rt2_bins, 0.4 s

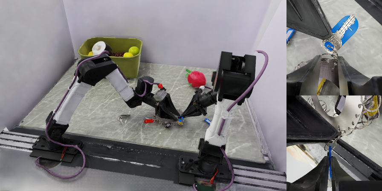R 201 -212 93, 0 75 -66, -19 -65 -73, 4. L 206 -179 72, -40 -91 -8, -88 41 -25, 23. Camera -452 -143 705, 77 14 -62, 17 -98 0

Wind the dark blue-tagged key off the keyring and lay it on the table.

0 127 127 123 138 109 147 255 127 128 128 128 128 128 220
